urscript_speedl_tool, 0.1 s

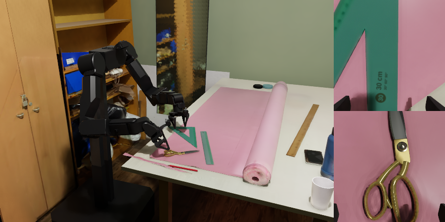R -4 736 1492, 64 76 12, 19 0 -98, 90. L 81 737 1753, 12 96 -25, -89 0 -46, 69. Camera 796, 0 34 94, 100 0 0

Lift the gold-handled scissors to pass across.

speedl(in_tool([0.000, 0.000, 0.000, 0.00, 0.00, 0.00]), a=5) # right
rq_move(27) # right
speedl(in_tool([0.005, 0.009, 0.001, -0.05, 0.02, -0.07]), a=5) # left
rq_move(81) # left
